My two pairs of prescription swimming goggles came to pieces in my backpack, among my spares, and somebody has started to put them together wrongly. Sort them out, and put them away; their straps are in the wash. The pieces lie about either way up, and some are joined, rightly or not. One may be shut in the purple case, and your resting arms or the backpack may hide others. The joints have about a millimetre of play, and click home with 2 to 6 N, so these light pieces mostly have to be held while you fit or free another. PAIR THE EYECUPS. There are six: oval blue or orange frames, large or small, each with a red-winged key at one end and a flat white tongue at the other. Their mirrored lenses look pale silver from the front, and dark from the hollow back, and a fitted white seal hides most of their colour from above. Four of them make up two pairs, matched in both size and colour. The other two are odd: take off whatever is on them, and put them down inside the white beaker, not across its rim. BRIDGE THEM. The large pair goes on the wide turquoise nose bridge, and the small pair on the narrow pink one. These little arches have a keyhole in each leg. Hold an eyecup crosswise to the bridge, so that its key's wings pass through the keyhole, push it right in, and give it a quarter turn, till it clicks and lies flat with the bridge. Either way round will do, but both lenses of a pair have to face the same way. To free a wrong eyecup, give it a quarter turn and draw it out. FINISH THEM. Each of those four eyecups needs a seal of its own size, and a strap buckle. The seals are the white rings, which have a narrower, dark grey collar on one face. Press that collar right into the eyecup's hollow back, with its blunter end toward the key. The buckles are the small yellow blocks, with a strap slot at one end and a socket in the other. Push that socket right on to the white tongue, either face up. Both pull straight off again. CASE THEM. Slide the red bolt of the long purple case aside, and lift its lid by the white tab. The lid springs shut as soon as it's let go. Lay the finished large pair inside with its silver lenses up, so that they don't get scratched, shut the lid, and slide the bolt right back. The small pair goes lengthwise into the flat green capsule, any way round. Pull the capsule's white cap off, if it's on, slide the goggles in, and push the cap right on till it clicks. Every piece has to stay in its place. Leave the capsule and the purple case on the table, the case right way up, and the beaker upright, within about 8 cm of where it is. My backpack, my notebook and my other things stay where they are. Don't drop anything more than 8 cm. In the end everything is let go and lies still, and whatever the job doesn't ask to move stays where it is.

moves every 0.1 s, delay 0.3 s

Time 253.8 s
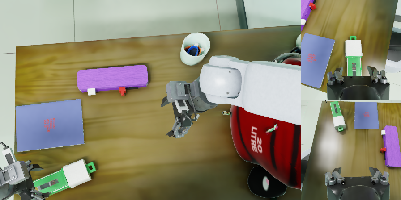C574 R508766310461592494485500599080e596641280 L425786272530594514538501408071e379678184

done
